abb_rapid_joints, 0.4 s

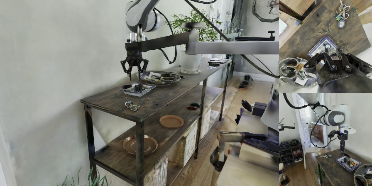R joints 9 26 -7 -111 5 138 38, 615 25 89, -2 1 -100, 65 76 0, 42. Camera 68 758 322, 55 -77 -32, -82 -58 0
MoveAbsJ [9.0,26.3,-7.4,-111.5,5.1,137.6,38.3], vmax, fine, tool0;
g_MoveTo 42.1;

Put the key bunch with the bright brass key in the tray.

MoveAbsJ [14.9,21.4,-6.4,-119.8,3.0,142.1,45.0], vmax, fine, tool0;
g_MoveTo 41.9;
